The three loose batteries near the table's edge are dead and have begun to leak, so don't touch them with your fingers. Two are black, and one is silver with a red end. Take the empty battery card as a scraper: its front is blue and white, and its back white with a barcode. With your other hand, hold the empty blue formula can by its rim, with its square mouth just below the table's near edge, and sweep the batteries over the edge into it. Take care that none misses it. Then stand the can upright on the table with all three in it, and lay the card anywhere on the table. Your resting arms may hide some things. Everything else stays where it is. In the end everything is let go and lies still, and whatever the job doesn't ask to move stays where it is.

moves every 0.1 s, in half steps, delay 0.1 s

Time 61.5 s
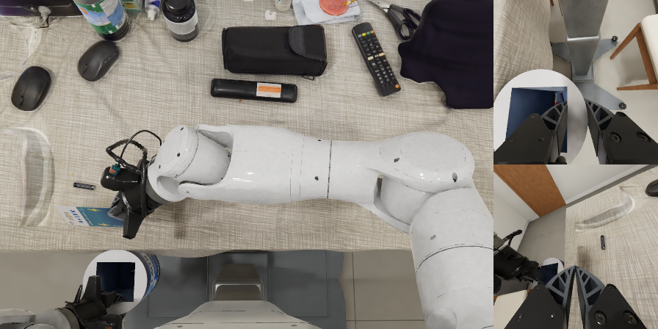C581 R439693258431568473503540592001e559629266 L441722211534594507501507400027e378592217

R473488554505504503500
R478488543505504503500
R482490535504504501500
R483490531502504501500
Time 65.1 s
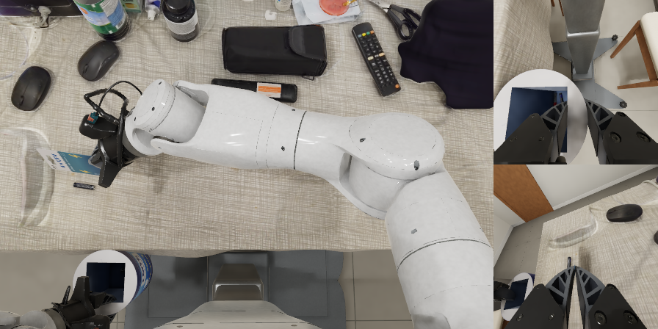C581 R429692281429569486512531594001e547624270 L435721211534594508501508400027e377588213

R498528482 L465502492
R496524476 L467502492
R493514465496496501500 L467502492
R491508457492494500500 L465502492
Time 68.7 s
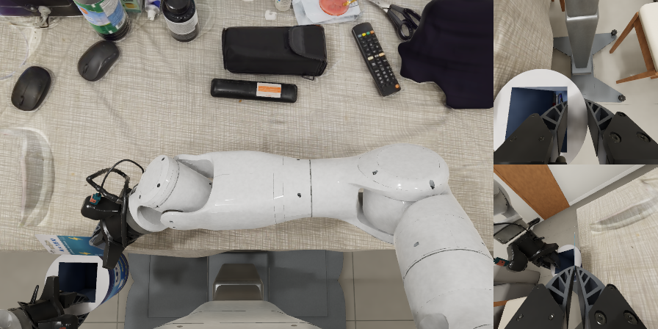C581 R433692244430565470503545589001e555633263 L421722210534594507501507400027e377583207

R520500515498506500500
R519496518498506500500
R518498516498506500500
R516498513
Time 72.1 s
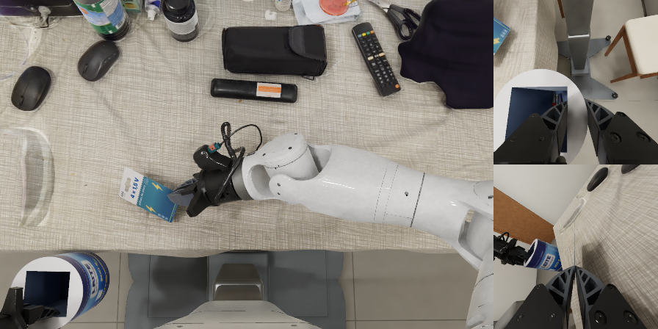C581 R467696265415551486532570564001e589630251 L417696208534594505500506400027e386557184

R523530509488510503500 L490428494
R511520503494506501500 L492430494496500501490
R506514500 L492430494
R502506500500500500514 L493442506e538446503
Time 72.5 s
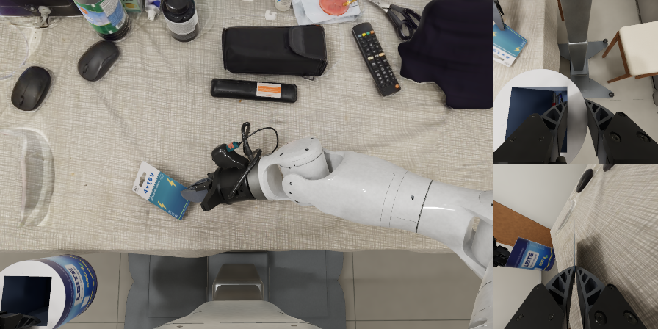C581 R471701266413548489534574558001e591630248 L415682208534594504500505400027e395545179

R500504500500500500508 L492454517e525460510
R500502498500500500514 L496472534
R500502498500500498508 L498486548
R500502498500500498520 L499494562500504500490
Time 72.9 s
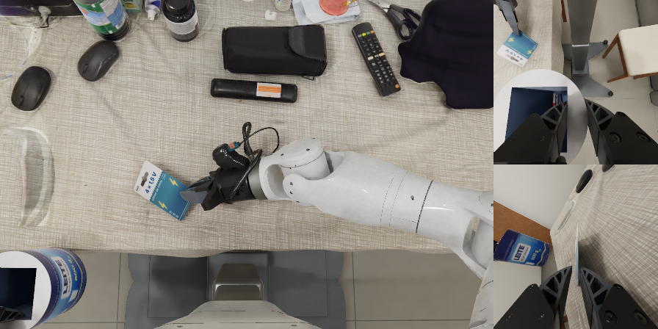C581 R472702267413549489534574558014e591631248 L413674213533594504500504400027e399539179

R500500498500500500515 L502498565
R501500498500500500521 L499500570
R504500499498500500513 L495502569
R515502500500500500513 L493502570
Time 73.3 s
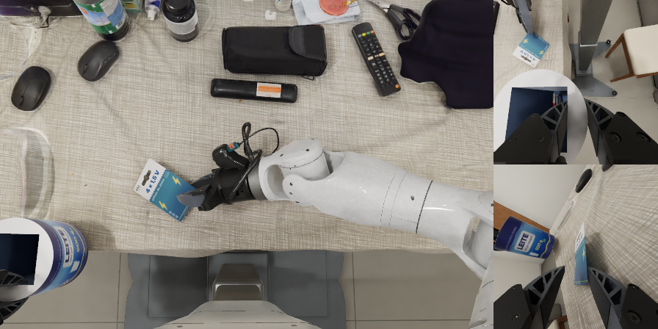C581 R471701266413549489534574557039e591630248 L413674227533594504499504400027e394543183

R526504504500500500507 L495502569500504500490e468528535
R539500507500500500505 L495504563e470528535
R546496509 L497506554
R546482509 L499510544
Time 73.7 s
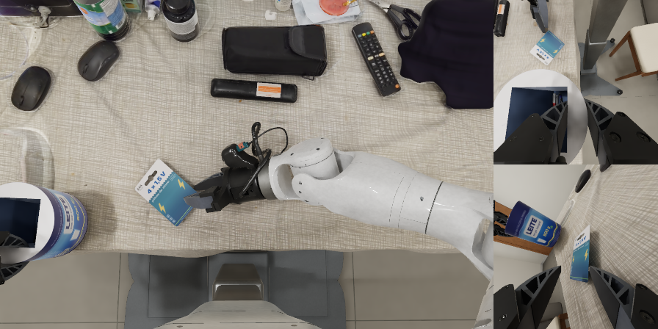C581 R477701267413548488534575557049e594628247 L412674240533594503498504400027e388549189

R539470509 L500512541
R531460509 L501516529
R527456508 L499516521
R518466506 L499512511
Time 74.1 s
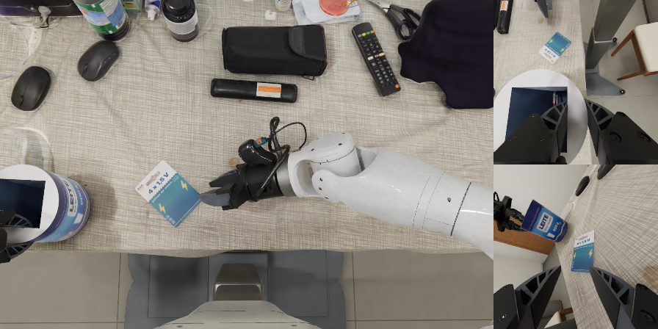C581 R484695268413548488534575557049e600624245 L412677248533594503498504400027e384555193

R512478505 L499510504
R507490502 L500508498
R503496503e504490507 L499506496
R503500503e502492508 L501506496
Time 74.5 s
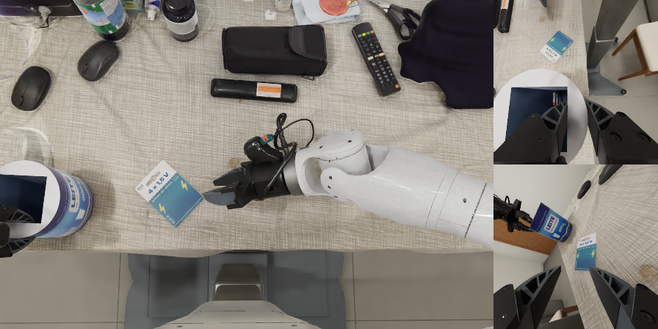C581 R485691268413548489534575557049e603621245 L411678249533594504498505400027e383557194

L501504496
L501504496
L500504494
L500504494
L501504496498500499514
L500504494498500499514
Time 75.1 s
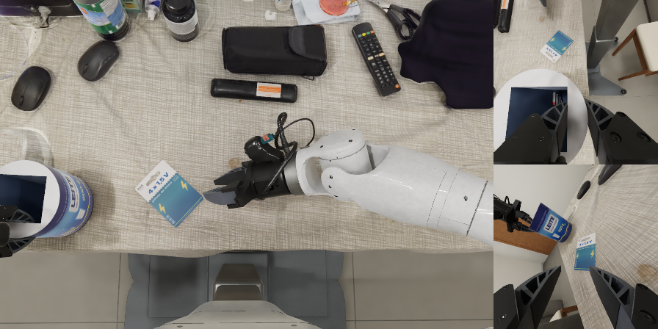C581 R486691268413548489534575557049e603620245 L411678249533594504498505400027e383556194

L496492493498500500525
L490482492496500501515
L488464495498500500511
L487458497
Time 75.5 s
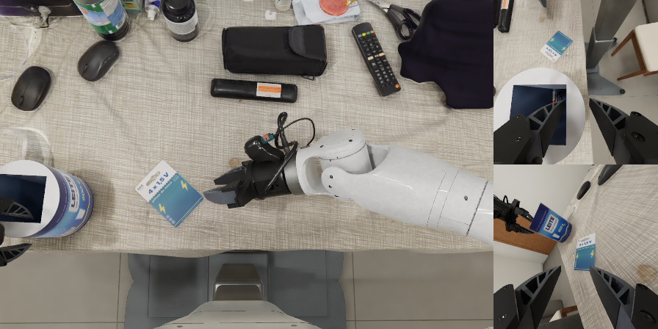C581 R486691268413548489534575557049e603620245 L410676249533594503498504400053e384555193

L489464497
L491470496
L495474495
L495478497
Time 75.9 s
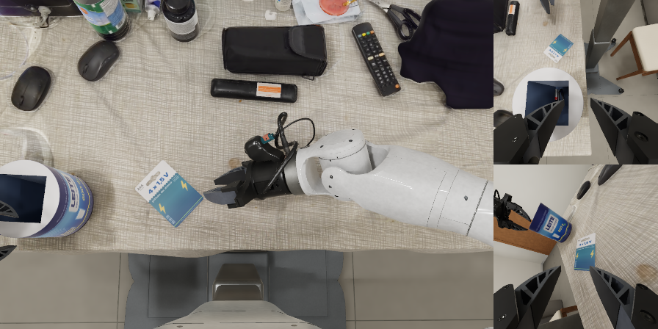C581 R486691268413548489534575557049e603620245 L408669249533594503498504400056e386551189

L497482497
L497486497
L499488496
L499490496e507488502
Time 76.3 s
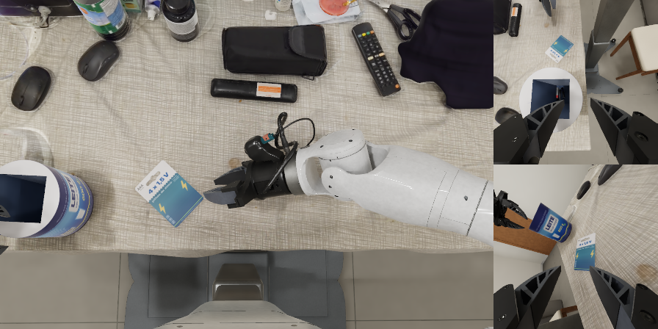C581 R486691268413548489534575557049e603620245 L407666249533594503498504400056e388550188

L499490496e507488502
L498490492
L499490494
L501496496
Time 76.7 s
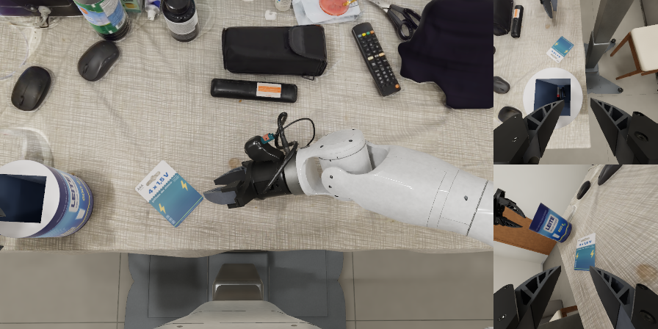C581 R486691268413548489534575557049e603620245 L406664249533594504498505400056e389548188

L501498496
L503500495
L503500495
L503500495
L503500495
L501500496
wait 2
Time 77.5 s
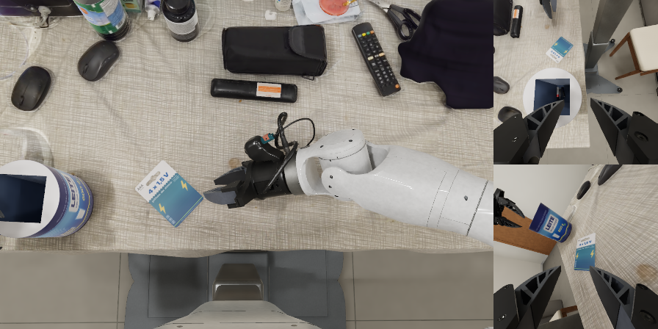C581 R486691268413548489534575557049e603620245 L406663248533594503498504400056e389548188

hold
hold
hold
hold
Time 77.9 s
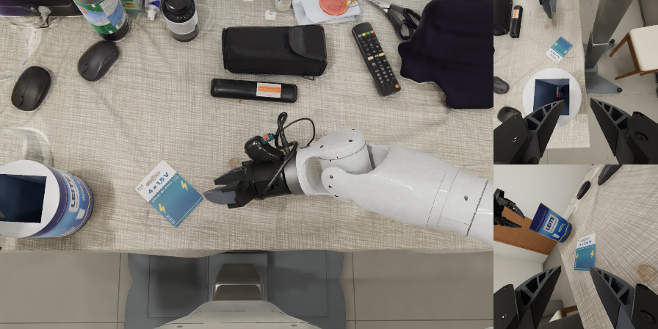C581 R486691268413548489534575557049e603620245 L406663248533594503498504400056e389548188

hold
hold
hold
hold
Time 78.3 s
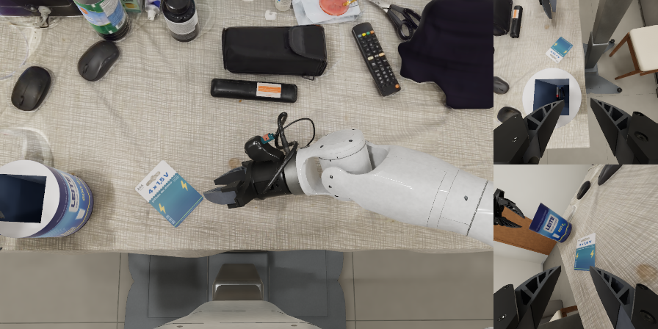C581 R486691268413548489534575557049e603620245 L406663248533594503498504400056e389548188

hold
hold
hold
hold
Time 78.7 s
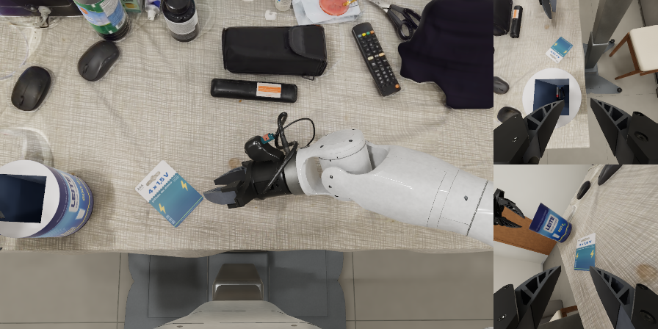C581 R486691268413548489534575557049e603620245 L406663248533594503498504400056e389548188

done
